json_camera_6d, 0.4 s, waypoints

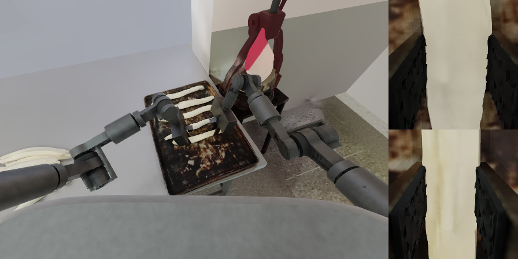R 110 11 899, -19 62 76, -29 -77 56, 23. L -31 53 878, 31 52 80, 15 80 -58, 28. Base. Camera 808, -1 -59 -81
{"right": {"position": [0.110, 0.011, 0.899], "rotation": [-0.938, 0.111, -0.330, -0.290, -0.773, 0.564], "gripper": 0.023}, "left": {"position": [-0.031, 0.053, 0.878], "rotation": [0.939, -0.299, -0.169, 0.152, 0.803, -0.576], "gripper": 0.028}, "base": [0.000, 0.000, 0.000]}

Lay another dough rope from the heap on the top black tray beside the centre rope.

{"right": {"position": [0.111, 0.014, 0.903], "rotation": [-0.936, 0.114, -0.332, -0.294, -0.771, 0.564], "gripper": 0.037}, "left": {"position": [-0.030, 0.056, 0.882], "rotation": [0.940, -0.296, -0.171, 0.149, 0.804, -0.575], "gripper": 0.041}, "base": [0.000, 0.000, 0.001]}
